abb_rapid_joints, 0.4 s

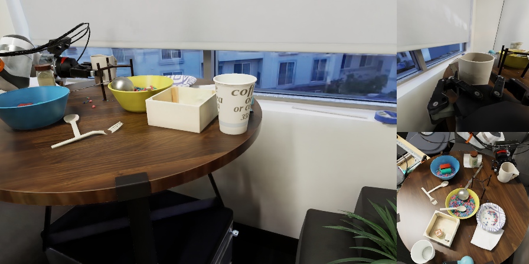R joints 60 64 -7 -61 -74 89 -54, 614 440 47, 72 -68 -12, -68 -73 1, 88. Camera 153 -481 245, 64 64 -42, 70 -72 -2
MoveAbsJ [60.0,64.2,-6.6,-61.1,-74.5,88.7,-54.2], vmax, fine, tool0;
g_MoveTo 87.6;

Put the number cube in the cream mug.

MoveAbsJ [60.4,63.6,-6.8,-61.7,-74.5,88.5,-54.3], vmax, fine, tool0;
